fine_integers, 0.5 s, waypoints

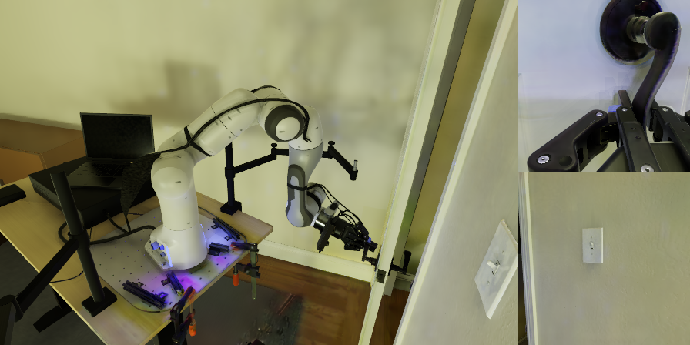R 483 447 -17, 96 11 -24, -24 -5 -97, 13. Camera 667 -485 734, -53 71 -46, 80 60 0
48308,44685,-1739,-14622,12789,-10258,1324

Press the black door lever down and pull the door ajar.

47692,44530,-1638,-14789,12803,-9794,0
